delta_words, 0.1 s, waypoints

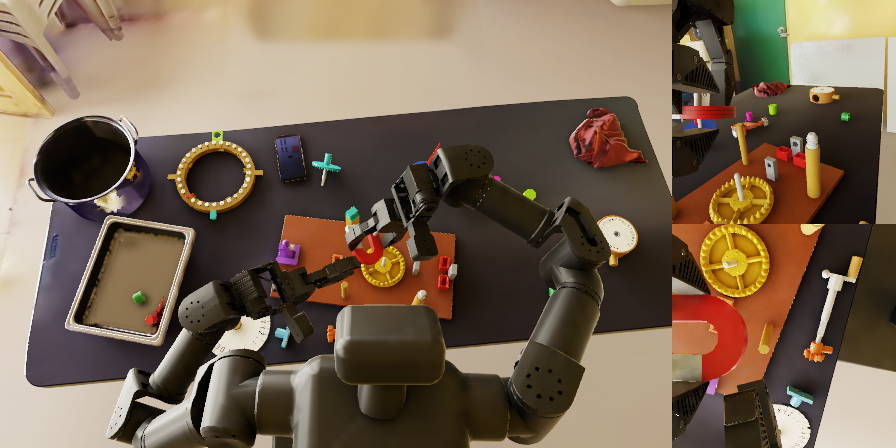R 50 1121 417, -37 92 -11, -90 -39 -20, 78. L 13 1096 356, 81 39 44, -37 92 -12, 35. Camera 1351, -2 92 39, 100 2 0

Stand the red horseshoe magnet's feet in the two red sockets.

R right 0 tipaway 0 close 41 L right 40 down 20 away 24 tipaway 0 close 1
